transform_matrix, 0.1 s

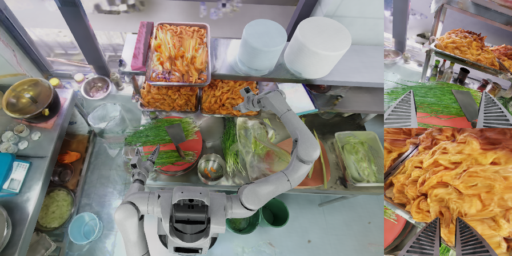R 637 -268 408, 43 24 -87, 49 -87 0, 28. L 355 251 371, 93 -3 -38, 9 -95 30, 119. Camera -145 6 1602, 46 0 -89, 4 -100 2
right matrix: 0.757 0.494 0.427 0.637 0.431 -0.869 0.242 -0.268 0.491 0.001 -0.871 0.408; gripper: 0.028
left matrix: 0.365 0.092 0.926 0.355 0.309 -0.951 -0.027 0.251 0.878 0.296 -0.376 0.371; gripper: 0.119

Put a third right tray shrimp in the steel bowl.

right matrix: 0.753 0.491 0.437 0.642 0.429 -0.871 0.240 -0.265 0.498 0.007 -0.867 0.408
